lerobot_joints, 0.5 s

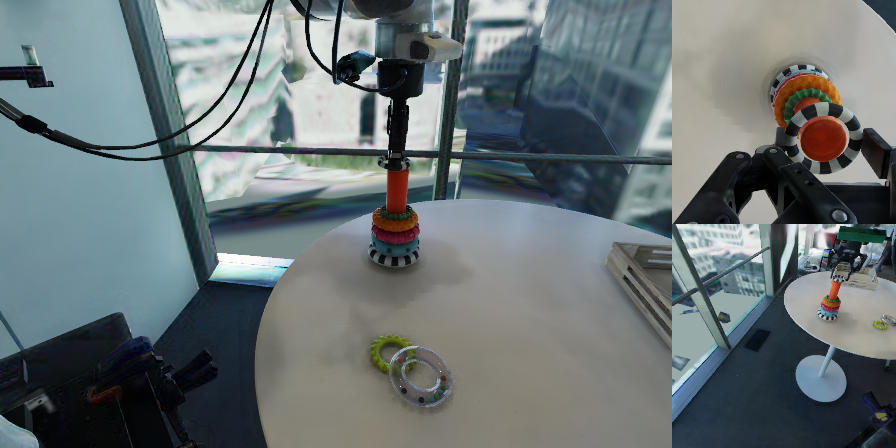R joints -1 24 2 -94 2 118 47, 674 13 212, 0 4 -100, 71 70 3, 62. Camera 204 -418 428, 53 70 -48, 78 -62 -3
{"j1.pos": -1.4, "j2.pos": 24.4, "j3.pos": 2.0, "j4.pos": -94.1, "j5.pos": 2.1, "j6.pos": 118.3, "j7.pos": 46.9, "grip.pos": 70}

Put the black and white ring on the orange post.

{"j1.pos": 0.0, "j2.pos": 26.1, "j3.pos": 1.1, "j4.pos": -91.8, "j5.pos": -0.4, "j6.pos": 117.7, "j7.pos": 49.7, "grip.pos": 25}
